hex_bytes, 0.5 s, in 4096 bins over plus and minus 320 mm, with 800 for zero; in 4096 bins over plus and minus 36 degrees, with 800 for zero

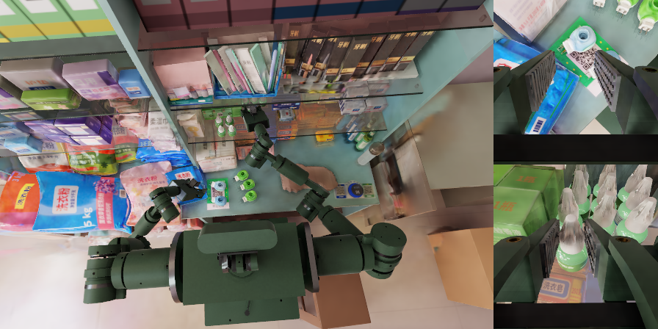R -10 1061 677, -20 56 80, 97 0 24, 25. L -241 1207 317, 27 91 30, 75 0 -66, 39. Camera 1397, -2 94 34, 100 2 0

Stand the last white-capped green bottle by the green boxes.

80B7CF6C6800800800CF380080080080080080083A
